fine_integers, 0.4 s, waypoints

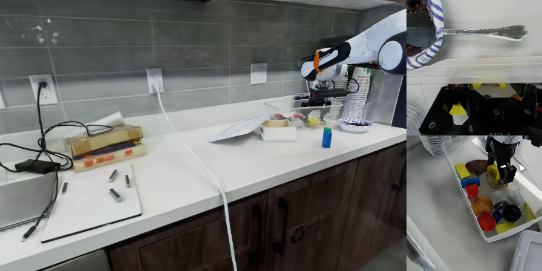R 743 -350 27, 7 -4 -100, 35 94 -1, 81. Camera 43 627 329, 85 -42 -32, -45 -89 -4
74265,-35003,2732,5508,30170,-346,8059

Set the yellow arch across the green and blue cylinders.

73776,-34948,2683,5508,30236,-214,8018
